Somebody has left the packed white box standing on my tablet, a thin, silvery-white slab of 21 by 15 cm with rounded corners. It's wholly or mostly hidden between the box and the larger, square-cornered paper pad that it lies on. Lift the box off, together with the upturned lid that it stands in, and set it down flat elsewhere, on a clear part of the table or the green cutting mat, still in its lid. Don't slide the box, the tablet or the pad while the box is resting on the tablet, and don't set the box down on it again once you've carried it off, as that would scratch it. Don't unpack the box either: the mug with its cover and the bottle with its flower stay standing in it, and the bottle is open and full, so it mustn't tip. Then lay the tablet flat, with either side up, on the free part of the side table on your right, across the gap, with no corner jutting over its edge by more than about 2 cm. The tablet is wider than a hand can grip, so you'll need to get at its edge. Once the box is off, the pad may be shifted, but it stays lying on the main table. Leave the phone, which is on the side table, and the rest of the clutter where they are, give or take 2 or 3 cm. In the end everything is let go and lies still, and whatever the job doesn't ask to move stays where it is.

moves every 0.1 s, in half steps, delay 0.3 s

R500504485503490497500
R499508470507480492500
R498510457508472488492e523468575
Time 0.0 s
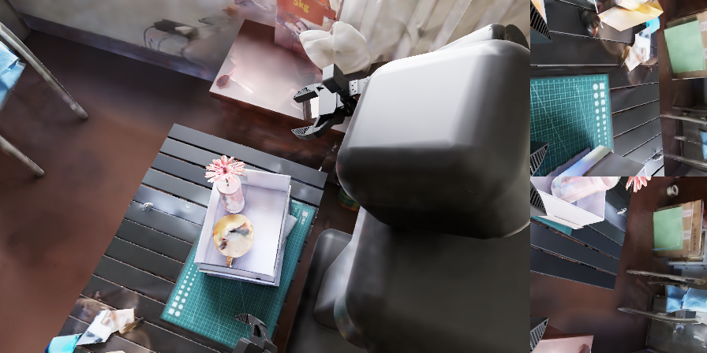C567 R513720387417555506508500600094e630658335 L471752256429560538548501588095e575665199

R498512448509468487492e521464589
R499516445510464484489
R500516443509464485492
R498512446509466487491
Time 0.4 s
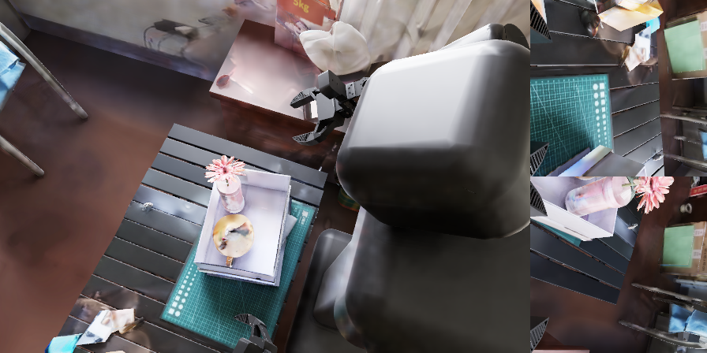C567 R513722381420560498493495600092e632655343 L471752256429560538548501588095e575665199

R500514447509466487494
R498512446509466487492
R497510449509466487494
R496510447509466487492
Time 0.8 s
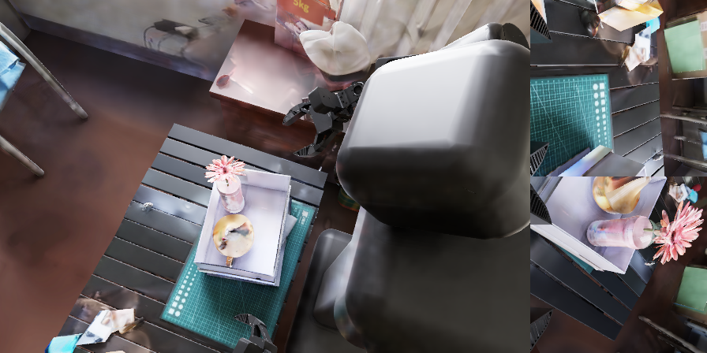C567 R513725370430569483468490594081e632651357 L471752256429560538548501588095e575665199

R496510447509466487494
R497510444509466487492
R496510447509466487494
R496510447509464487491
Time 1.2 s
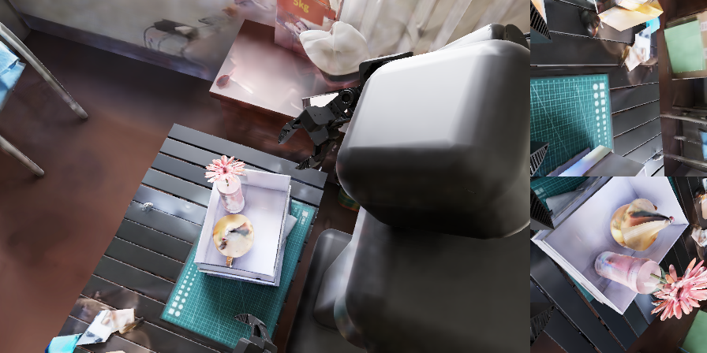C567 R513728360443578473445487582072e627650370 L471752256429560538548501588095e575665199

R496510447510464489494
R496510447510466489491
R498510446509466487494
R498510446509466487491
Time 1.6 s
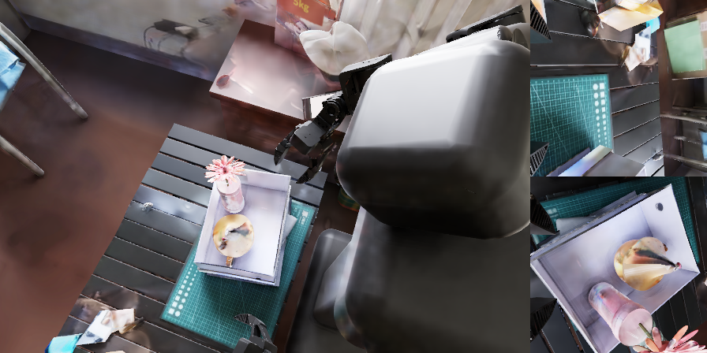C567 R513731350458585467425488565064e617652383 L471752256429560538548501588095e575665199

R496510451509466487494
R497508469506480493500
R496506476505484496494
R499508474506482493495
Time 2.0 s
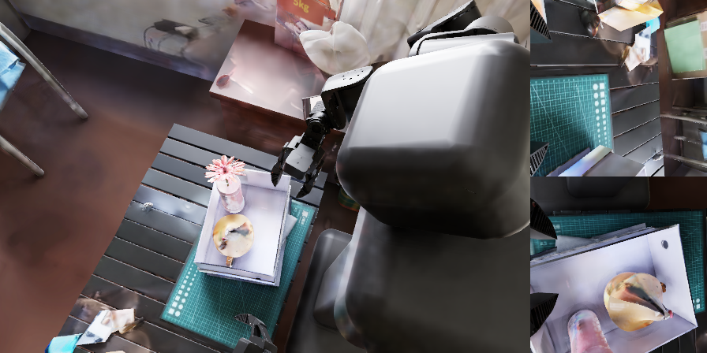C567 R513733339476591466411493544055e603656391 L471752256429560538548501588095e575665199

R497506473506482493500
R499506478504486494500
R499504483502490495500
R498504486503490497500
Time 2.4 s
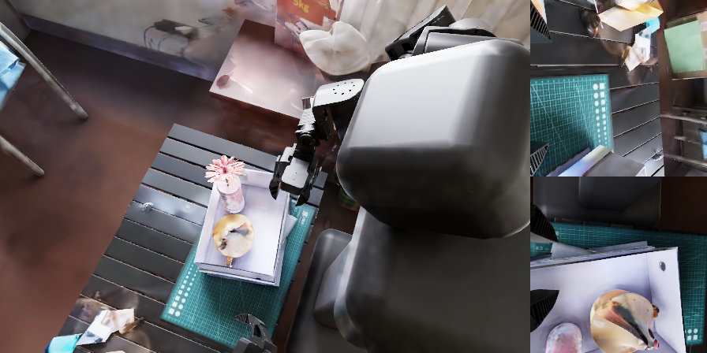C567 R512735334485593467405496531049e593661392 L471752256429560538548501588095e575665199

R498504486503490497500
R500504485503490497500
R498504486503492497500
R498504490503494497500
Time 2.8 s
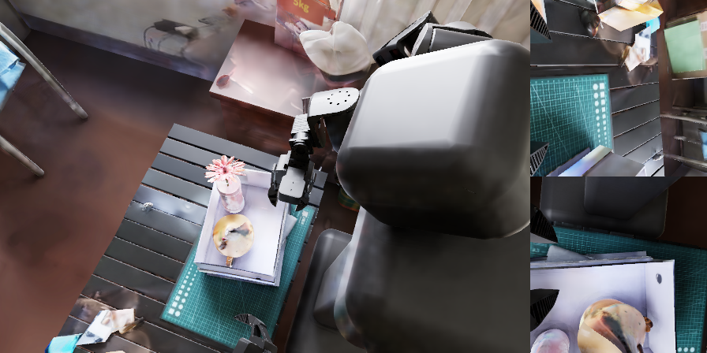C567 R512736330491594468403498524048e588663392 L471752256429560538548501588095e575665199

R498502496
hold
hold
hold
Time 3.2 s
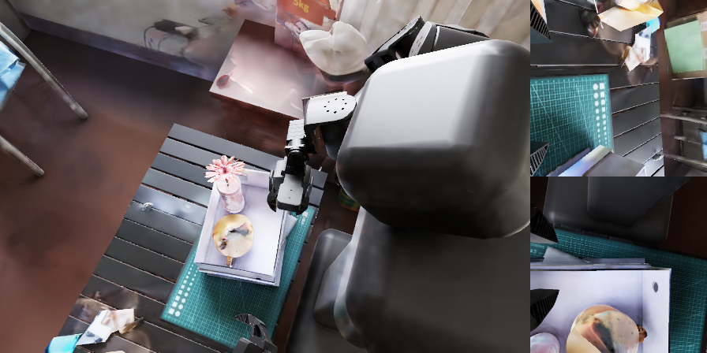C567 R512736328494595470402500518048e584665391 L471752256429560538548501588095e575665199

R498522490504500500491
R495542480508500499491
R500560476509500496491
R499570483512500497495
R501558488510500498500
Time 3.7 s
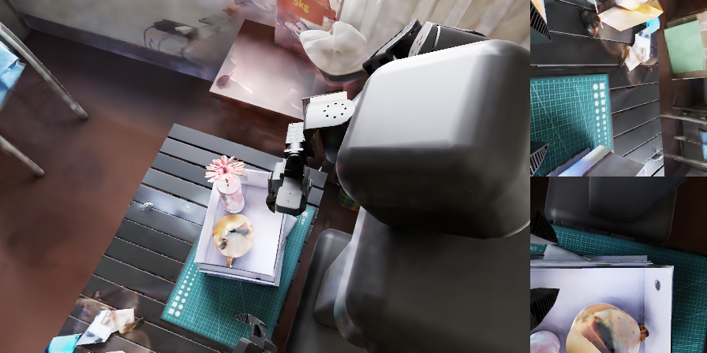C567 R511739327494596472402499519044e582667389 L471752256429560538548501588095e575665199

R502556490507500497500
R497564493510500498500
R499560494510500498500
R501556493508500499500
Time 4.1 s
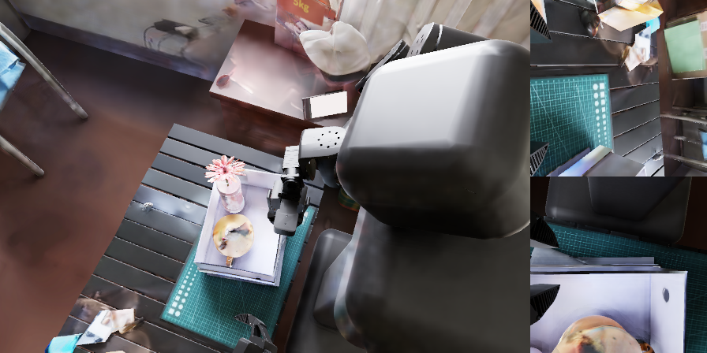C567 R511751324496598479402500519038e579673382 L471752256429560538548501588095e575665199

R499556494506500499500
R500538496
R503524497
R502520495
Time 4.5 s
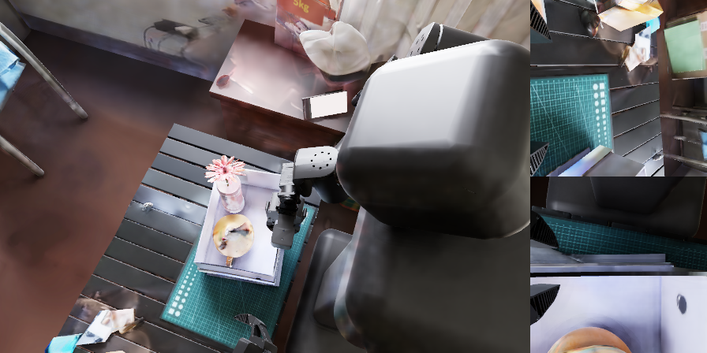C567 R511763323497599485402500519038e576677376 L471752256429560538548501588095e575665199

R503512497499500498463
R502504499502500499463
R500500500500500500473
R501500497499500498492
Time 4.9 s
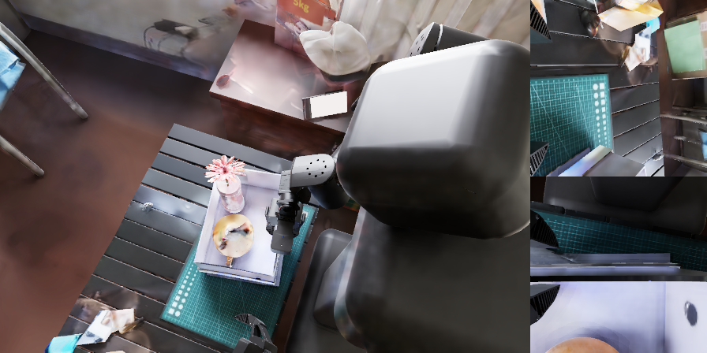C567 R511768322497599486402500519033e575679374 L471752256429560538548501588095e575665199

R502500499499500498495
R502502499500500500495
R502502499500500500495
R502494499
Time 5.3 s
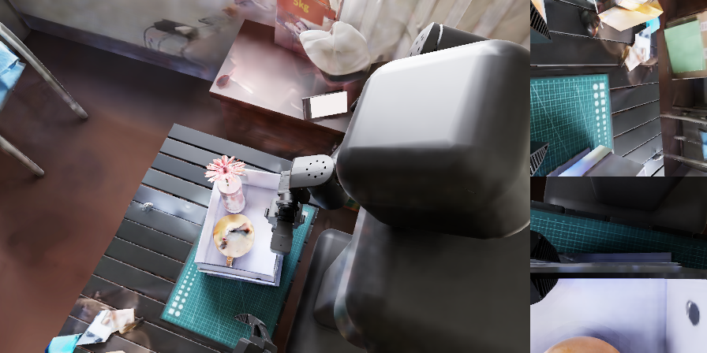C567 R510768322497599486402500519007e575679373 L471752256429560538548501588095e575665199

R502488499
R502476499
R499466498
R493458499
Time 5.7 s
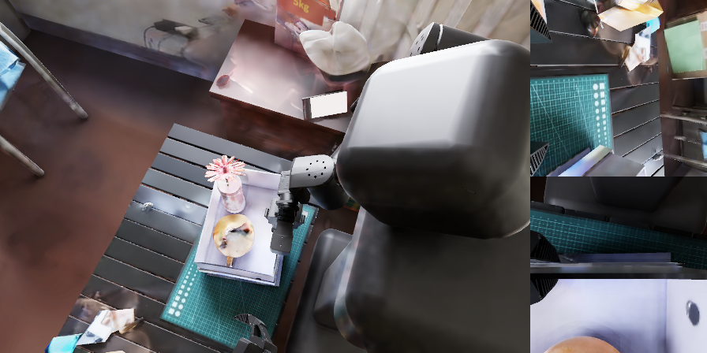C567 R511768322498599486402500519007e575679374 L471752256429560538548501588095e575665199

R480452500499498507495
R472464502500500509495
R474480501501500508495
R480490500501500506495
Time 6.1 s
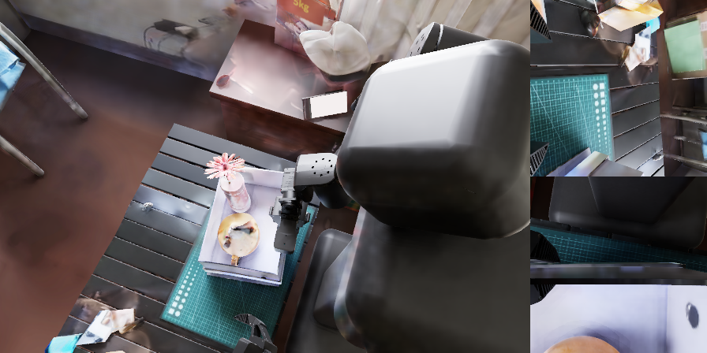C567 R514763322502599486402504519007e576678375 L471752256429560538548501588095e575665199

R479490498499500507495
R478490499499500507495
R478490501501500506495
R485490500
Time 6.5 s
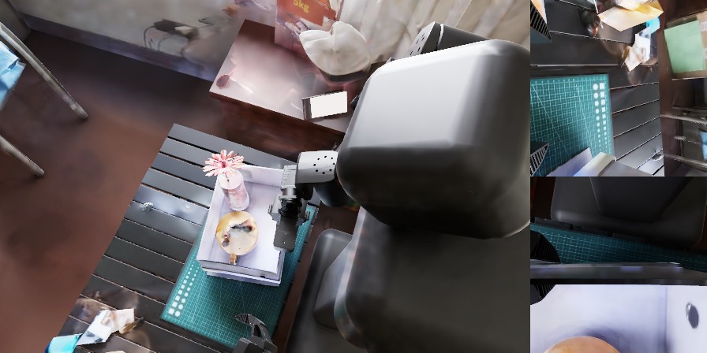C567 R514761322501599486402503518007e575677376 L471752256429560538548501588095e575665199

R490492498
R495496498
hold
hold
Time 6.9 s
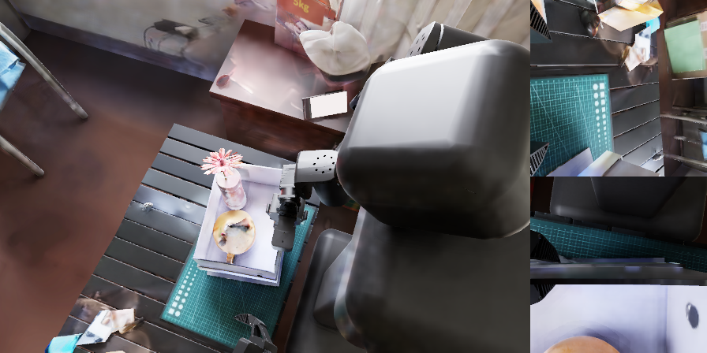C567 R512760322498599486402501519007e575677376 L471752256429560538548501588095e575665199

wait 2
R492498512
R485496524500502500495
R473494547500508500495
R465494560500510500495
R461496568503510501495
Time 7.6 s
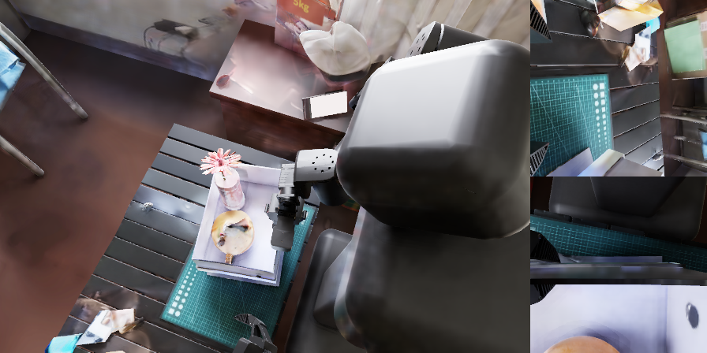C567 R510759322498599486402501518007e575677377 L471752256429560538548501588095e575665199

R460498571503510501495
R467500559502508499495
R467500559503508501495
R464500562500508500495
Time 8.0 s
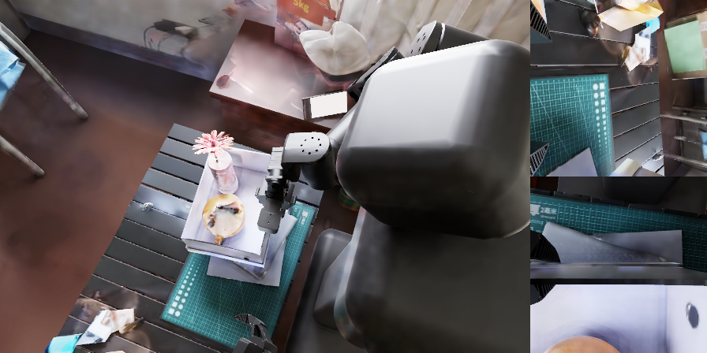C567 R504758333497599486403501524007e574675380 L471752256429560538548501588095e575665199

R465500564500508500495
R461498568503510501495
R457500565503510501495
R462500557503508501495
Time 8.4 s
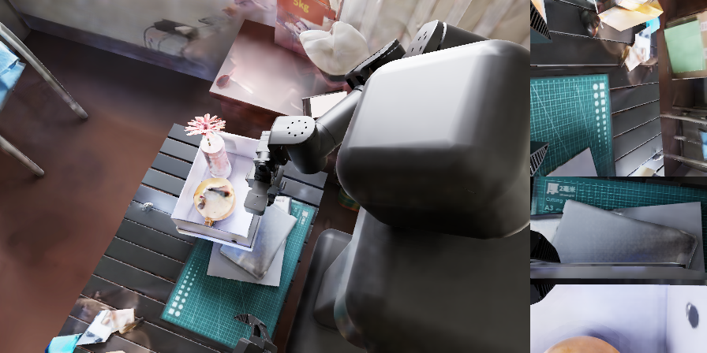C567 R497758344497599485404501528007e572673383 L471752256429560538548501588095e575665199

R456500553500508500495
R448502550
R453502546503506501495
R449504543503506501495
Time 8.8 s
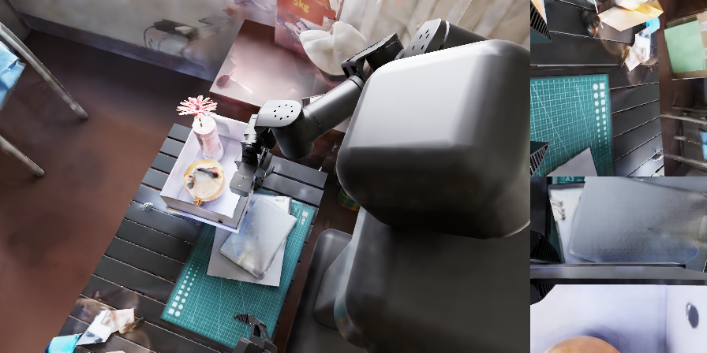C567 R490758355496599487406501533007e568672385 L471752256429560538548501588095e575665199

R441508535
R450504531
R451508533
R448516530500504500495
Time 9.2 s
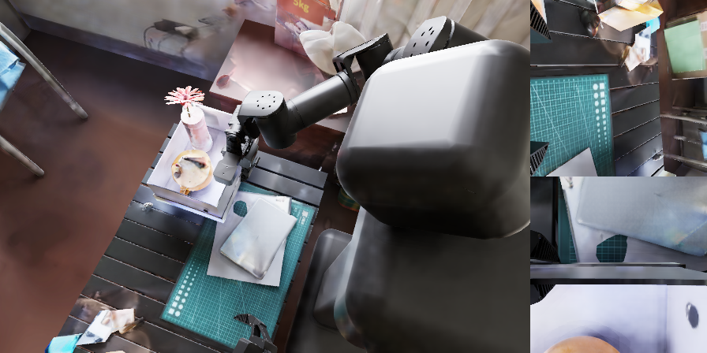C567 R480760362496599487406501535007e562671384 L471752256429560538548501588095e575665199

R463510521
R473514519
R474526516
R481520511
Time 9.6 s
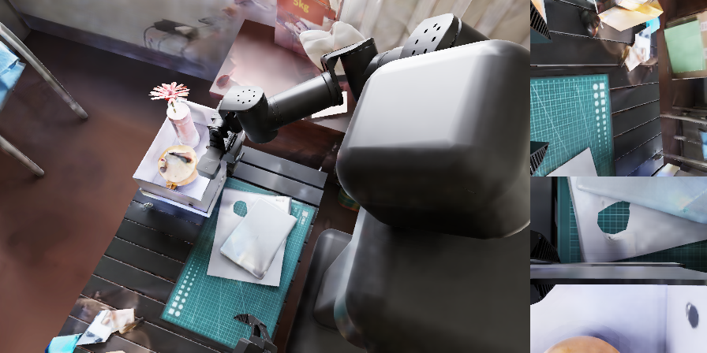C567 R470762367495599487407500536007e553671382 L471752256429560538548501588095e575665199

R487518510
R491522509
R494520507
R496518506
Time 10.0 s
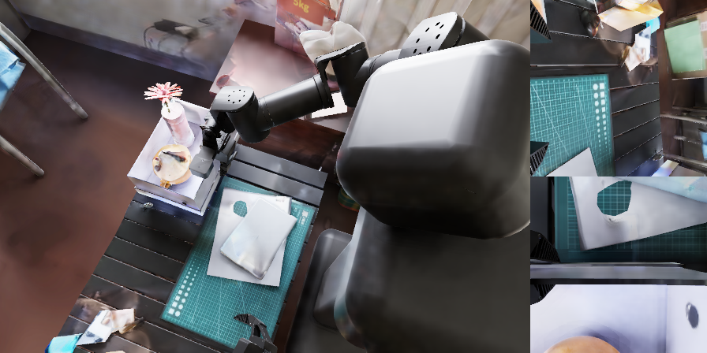C567 R465766369495599487407500536007e548671379 L471752256429560538548501588095e575665199

R498516505
R500514504
R500512504
R503514503
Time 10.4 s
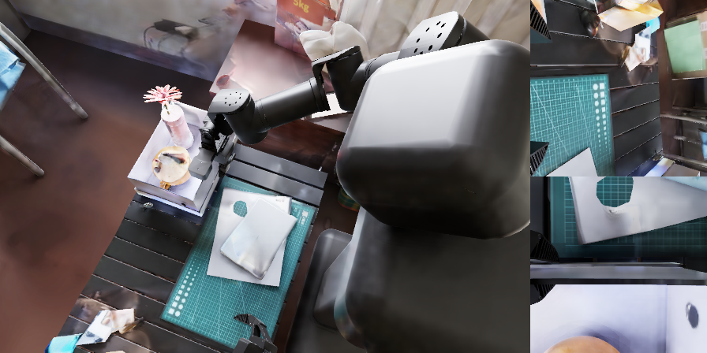C567 R464770369495599487407500536007e545672377 L471752256429560538548501588095e575665199

R505516502
R505512502
R507508501
R507506501
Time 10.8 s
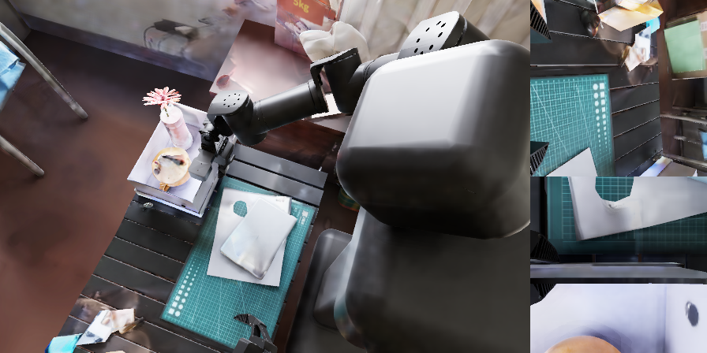C567 R463772369494599487407499536007e544672376 L471752256429560538548501588095e575665199

R507506501
R507504501
R507504501
R507504501
R507504501
R505504502
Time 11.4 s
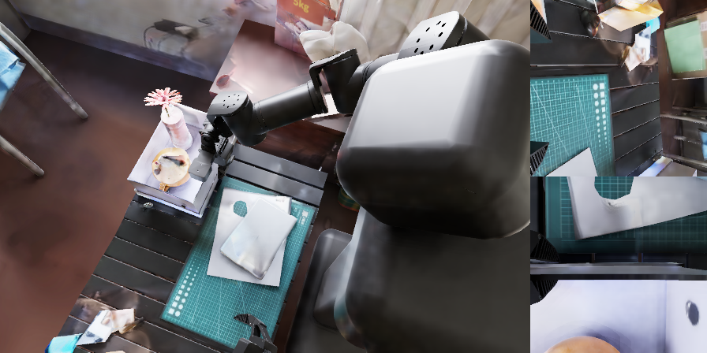C567 R463772369494599487407499536007e544672375 L471752256429560538548501588095e575665199

R505504502
R505504502
R505502502
R505502502
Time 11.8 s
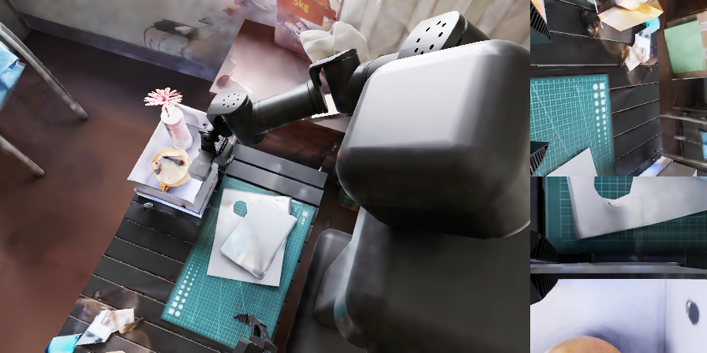C567 R463772369494599487407499537007e543672376 L471752256429560538548501588095e575665199

R505502502
R504502500
R503502501499500498529
R503502501499500498529
R500500500500500500523
R497498497500500500509
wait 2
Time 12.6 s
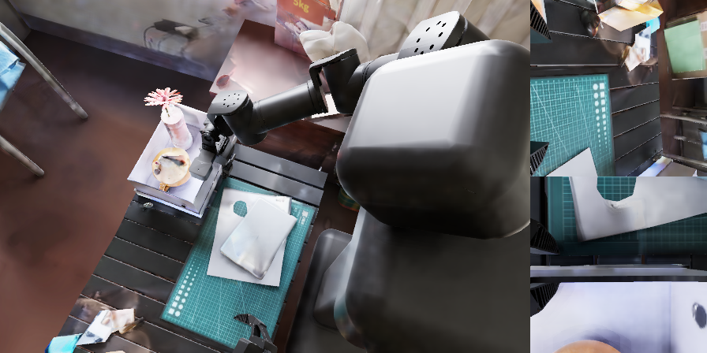C567 R464773370495599487407500537028e543672376 L471752256429560538548501588095e575665199

R497498497
hold
hold
hold
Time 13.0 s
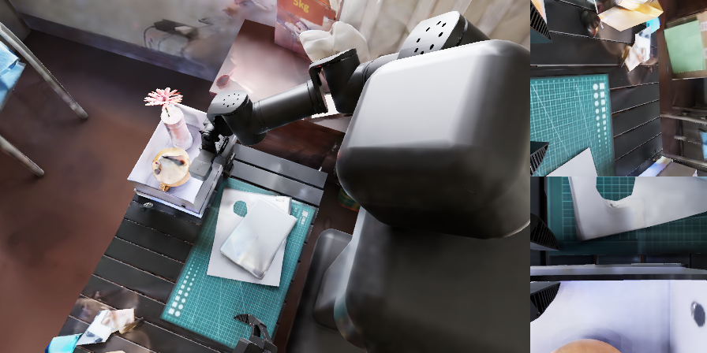C567 R464773370495599487407501537033e543672376 L471752256429560538548501588095e575665199

R502470504
R503442507
R499456507 Le481496472
R501456506 Le475496465
R508442507
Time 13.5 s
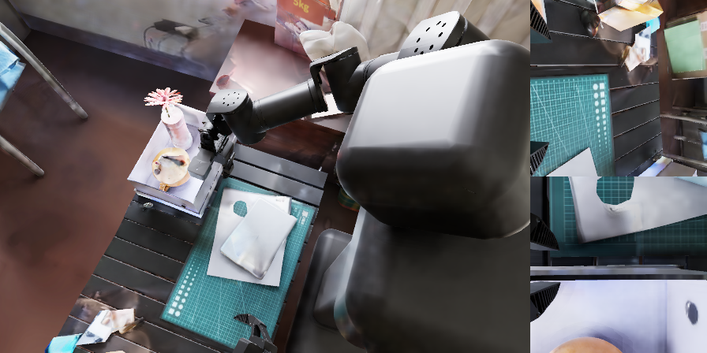C567 R464769370496599487407501537033e544671377 L471752256429560538548501588095e575665198

R501430513
R508430507496504502500 L502502510497506497500
R515430504494506501500 L503502521494514496500e464500464
R514448502494506501500 L499496522495514498500e465500466
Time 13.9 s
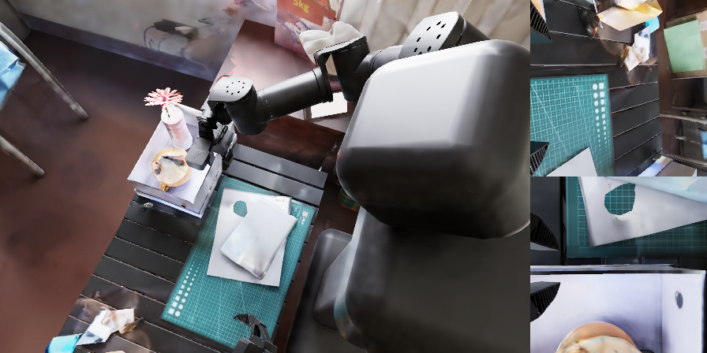C567 R465758371496599487407501537033e549669382 L470752256429560538548501588095e573665195

R526460495489512500505 L502498530492520497500
R544462491481520497505 L506502541490528493500
R553468487477526497506 L503498549489532494494
R555478486475530498500 L503496549489532494494
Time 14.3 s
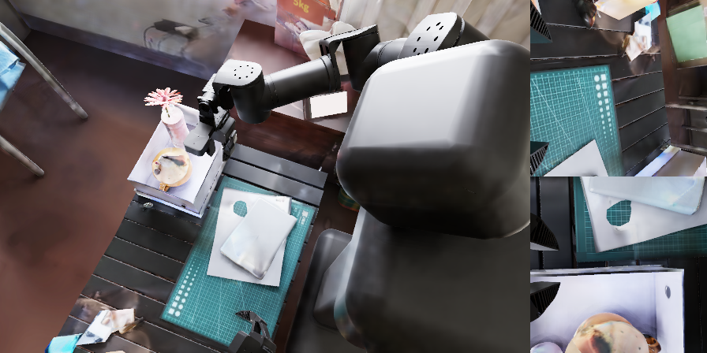C567 R467745372495598483409503541034e554667387 L471753259435564541555503583095e568665191

R558490483473530499506 L505498550488534492493
R557496485475530498505 L504498549486534493495
R558500487474530496506 L503496551489534494500
R555502486474528496505 L505498550489534494500
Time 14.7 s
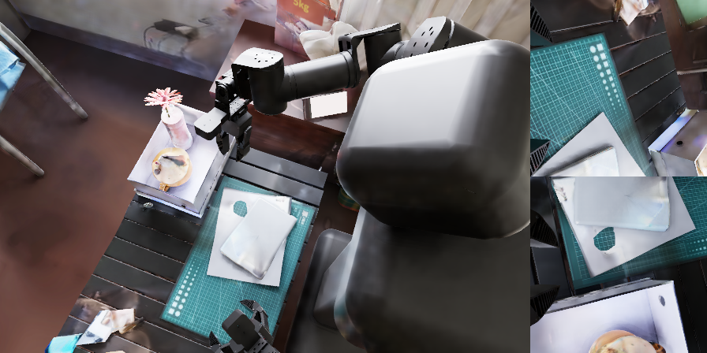C567 R478740368492594467418513556040e565668389 L473754269449571549573505568091e558668188

R555504486474530496506 L504500549487534495500
R555504482474530496505 L504500549487534495500
R556502483474530496506 L504500549487534495494
R556502483475530498505 L504500547486534493494
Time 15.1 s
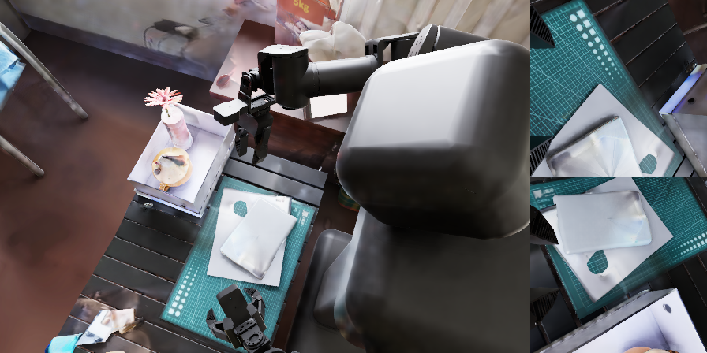C567 R489740365486587452432527568046e579671385 L475755278466579552587506548087e544672187

R555504486475530498506 L504504542486534493493
R557504485474530496505 L501504541487534495500
R555506486474530496506 L504506538485534496500
R557506485474530496500 L502508539484532494500
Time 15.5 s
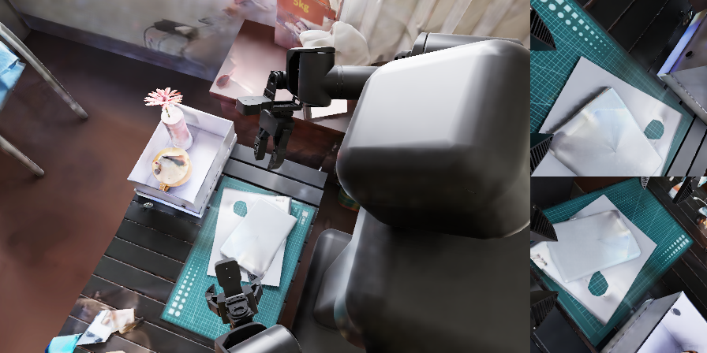C567 R500740361476577440448542575053e592673377 L477755289484585551597503526082e528676192

R558514483474532496500 L503508540486532493495
R556520479474532496500 L501508537487534495500
R557528476473530495500 L500508533485534496494
R555532475475530494500 L500510533484532494500
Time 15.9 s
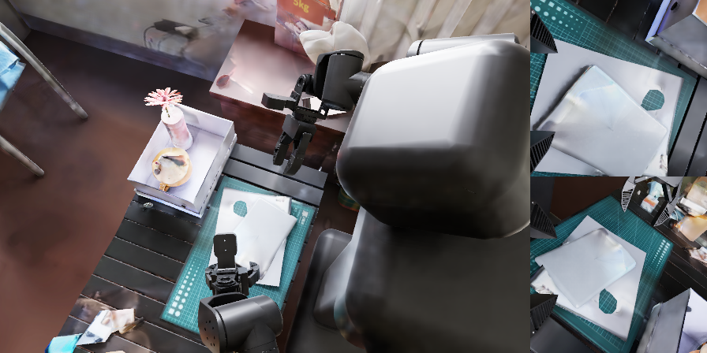C567 R511741357464565433465557574058e604674365 L479755299501589545600498502079e510678201

R556534473476530495500 L500512535484532494500
R556534473474530496500 L497514532485532496500
R558536474473530495500e530484464 L497526532485532496500
R558536474473530495500e530480475 L495536528485532496500
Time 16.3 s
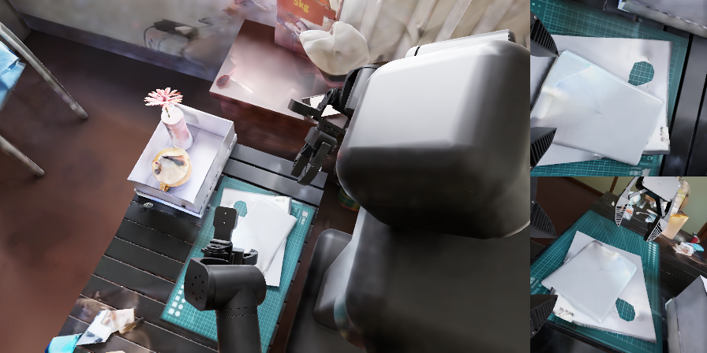C567 R522746351451553431482572567059e612674352 L481756309516592534597491478073e496676215

R563538474475530494500 L496548526485530496500
R559536471473530495500 L494558525483530497500
R557534470473530495500e515488480 L493556519485526496500
R556536474473530495500e514488492 L491550513488520497500
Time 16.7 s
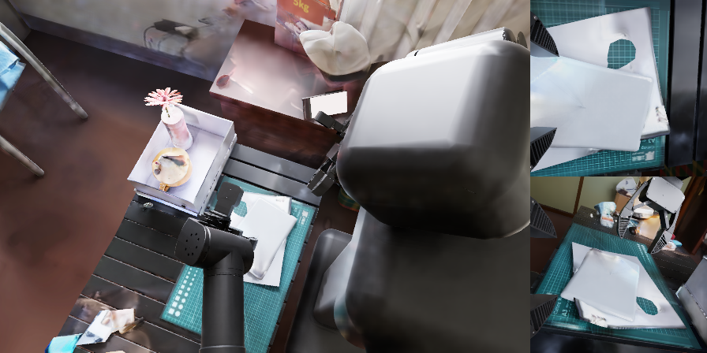C567 R532753345437541434497584555059e617671344 L483760319528594521588483456073e487672232

R562540467473528495500 L487534495491508500500
R555538466473528495500 L487518486
R532524479485518496500e503498503 L487512482
R518524487489514496500e500500515 L491510484
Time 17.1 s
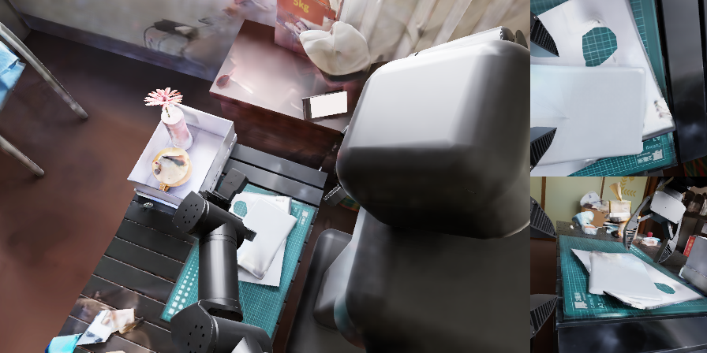C567 R543760339424530442509593537059e619670339 L484768326534594508578476442073e486670250

R523528479486512498500 L492508486
R523528472485514496500 L492508486
R512520483490512498500 L492508488
R508516488493510499500e492506517 L497504493
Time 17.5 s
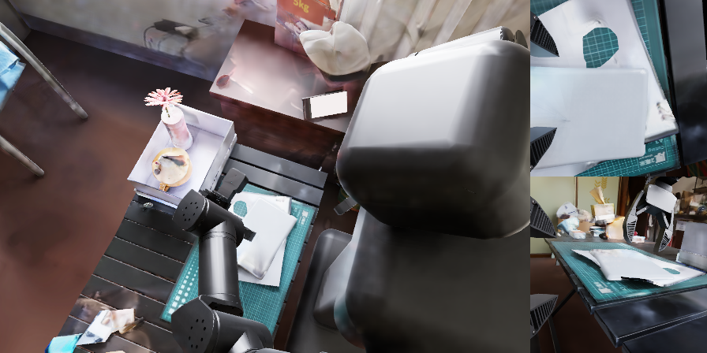C567 R549765334417525450515596523059e618670337 L483769326534594507578476442073e486669251

R504516489493508499500e495506522 L498502496
R510516484495502498500
R505512491496504500500
R502510495496506500500
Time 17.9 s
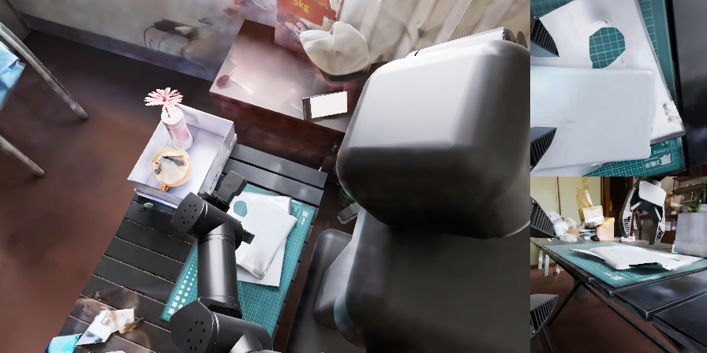C567 R552769331413522455517597514059e616672337 L482770324534594506578476443073e486669251

R503510492496504500500e495504513
R503508492497504499500e494504516
R507510490497502497500
R503504497
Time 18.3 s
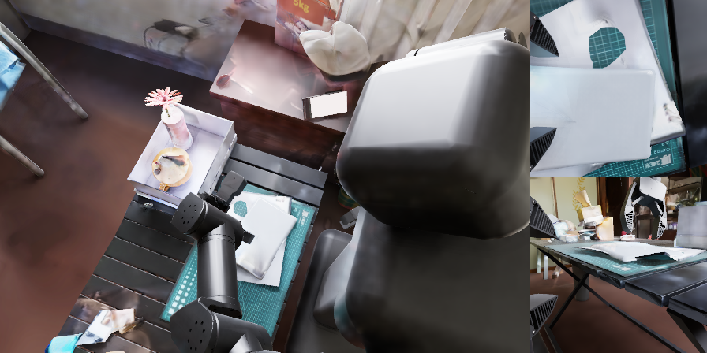C567 R553772329412521457518598510059e613674338 L482770324534594506578476443073e486669251

hold
hold
hold
L499506498
